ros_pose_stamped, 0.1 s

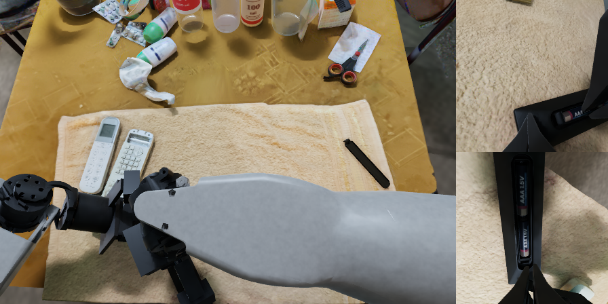R 369 165 59, -12 20 -97, -51 83 23, 4. L 410 192 27, -3 -78 -63, -92 -23 32, 0. Camera 338 41 584, 35 6 -93, 5 -100 -5
right_pose: {position: {x: 0.3687, y: 0.1646, z: 0.0591}, orientation: {x: 0.269, y: -0.956, z: -0.112, w: 0.031}}
right_gripper: {position: 0.0040}
left_pose: {position: {x: 0.4099, y: 0.1922, z: 0.0266}, orientation: {x: 0.750, y: -0.501, z: 0.228, w: 0.367}}
left_gripper: {position: 0.0000}

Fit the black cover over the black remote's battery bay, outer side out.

right_pose: {position: {x: 0.3884, y: 0.1260, z: 0.0692}, orientation: {x: 0.273, y: -0.955, z: -0.110, w: 0.030}}
right_gripper: {position: 0.0309}
left_pose: {position: {x: 0.4068, y: 0.1944, z: 0.0158}, orientation: {x: 0.758, y: -0.499, z: 0.219, w: 0.359}}
